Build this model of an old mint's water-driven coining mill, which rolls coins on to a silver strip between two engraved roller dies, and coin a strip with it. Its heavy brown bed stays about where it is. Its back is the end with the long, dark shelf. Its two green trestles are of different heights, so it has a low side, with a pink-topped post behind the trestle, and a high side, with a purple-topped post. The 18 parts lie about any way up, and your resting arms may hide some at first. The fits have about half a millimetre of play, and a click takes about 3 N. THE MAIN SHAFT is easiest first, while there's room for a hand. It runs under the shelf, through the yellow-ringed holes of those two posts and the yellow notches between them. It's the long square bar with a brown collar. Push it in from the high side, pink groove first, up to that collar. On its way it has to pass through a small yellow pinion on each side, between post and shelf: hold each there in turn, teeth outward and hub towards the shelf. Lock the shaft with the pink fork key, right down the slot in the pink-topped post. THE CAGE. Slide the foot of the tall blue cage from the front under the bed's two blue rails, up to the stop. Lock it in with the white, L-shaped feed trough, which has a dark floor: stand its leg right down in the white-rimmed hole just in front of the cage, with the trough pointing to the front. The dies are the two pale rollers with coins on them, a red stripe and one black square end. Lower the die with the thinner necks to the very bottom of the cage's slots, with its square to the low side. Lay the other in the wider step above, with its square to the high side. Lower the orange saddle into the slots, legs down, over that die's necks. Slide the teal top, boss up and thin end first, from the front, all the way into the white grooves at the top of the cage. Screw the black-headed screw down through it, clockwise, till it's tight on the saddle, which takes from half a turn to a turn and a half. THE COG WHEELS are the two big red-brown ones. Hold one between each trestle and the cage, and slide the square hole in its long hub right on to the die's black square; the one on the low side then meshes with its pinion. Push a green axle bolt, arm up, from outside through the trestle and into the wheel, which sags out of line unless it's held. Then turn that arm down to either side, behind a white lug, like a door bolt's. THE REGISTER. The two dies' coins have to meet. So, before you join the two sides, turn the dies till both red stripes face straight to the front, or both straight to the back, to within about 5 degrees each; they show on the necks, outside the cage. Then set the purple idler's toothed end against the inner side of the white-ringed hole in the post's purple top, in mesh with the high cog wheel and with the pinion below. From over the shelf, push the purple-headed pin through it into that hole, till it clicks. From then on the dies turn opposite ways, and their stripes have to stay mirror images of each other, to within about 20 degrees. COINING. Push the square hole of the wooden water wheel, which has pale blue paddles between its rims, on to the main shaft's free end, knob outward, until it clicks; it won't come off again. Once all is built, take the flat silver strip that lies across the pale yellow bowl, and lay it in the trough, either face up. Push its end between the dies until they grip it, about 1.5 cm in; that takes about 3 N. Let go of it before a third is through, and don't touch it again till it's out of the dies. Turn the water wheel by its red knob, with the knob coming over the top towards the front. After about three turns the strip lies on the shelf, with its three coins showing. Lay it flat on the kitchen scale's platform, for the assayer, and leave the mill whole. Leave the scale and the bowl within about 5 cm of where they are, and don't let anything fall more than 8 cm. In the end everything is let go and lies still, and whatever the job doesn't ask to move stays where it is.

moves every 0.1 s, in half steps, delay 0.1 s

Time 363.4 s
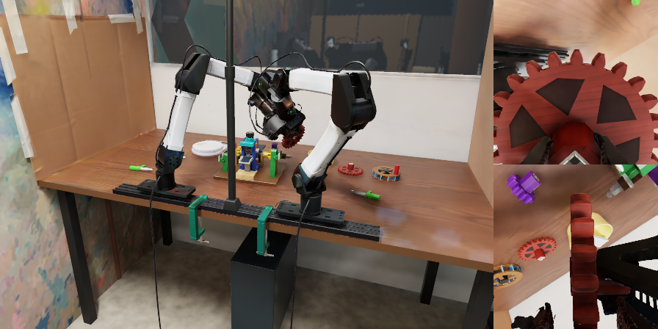C521 R545581557531572562441463572031 L544586562559557443581463546024

R501500502500500500477
R499500503500500500490
hold
hold
hold
R498500501499500498489
